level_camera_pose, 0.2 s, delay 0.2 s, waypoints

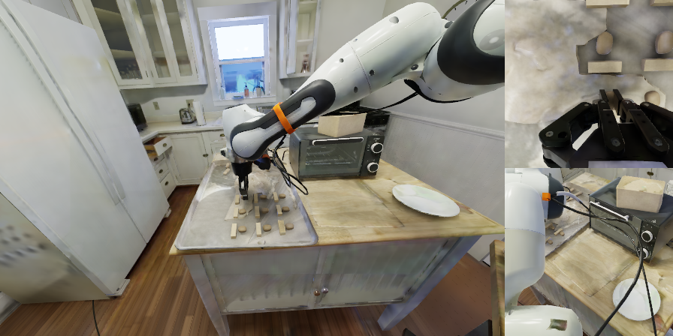R -55 395 509, 0 100 0, 2 0 -100, 14. Camera 428, -3 47 88, 100 7 0
R486599377500600500502500400014

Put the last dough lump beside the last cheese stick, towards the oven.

R486602378500600500502500400000
